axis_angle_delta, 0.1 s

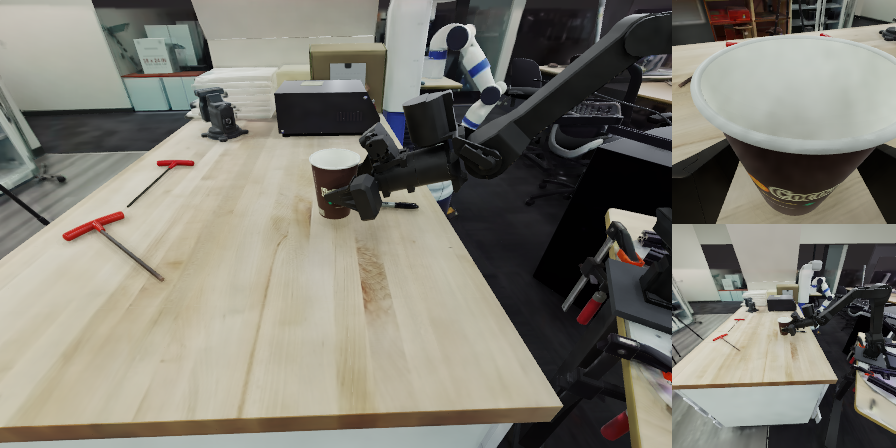R 519 141 87, 90 25 -36, 27 -96 0, 74. Camera 255 547 334, 46 -69 -56, -84 -55 -1

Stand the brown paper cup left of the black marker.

position: -0.2 1.5 -0.1; rotation: -0.04 0.05 1.00 1.5; gripper: 7.6
